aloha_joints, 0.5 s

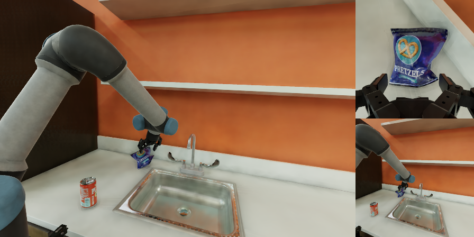R joints -199 -60 100 -134 -66 -75, 673 15 97, 20 37 -91, 84 -55 -4, 85. Camera -131 -408 459, 95 28 -17, 29 -95 5
[-3.479, -1.044, 1.741, -2.344, -1.144, -1.304, 1.00]

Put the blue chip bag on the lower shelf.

[-3.469, -1.021, 1.737, -2.366, -1.142, -1.296, 1.00]
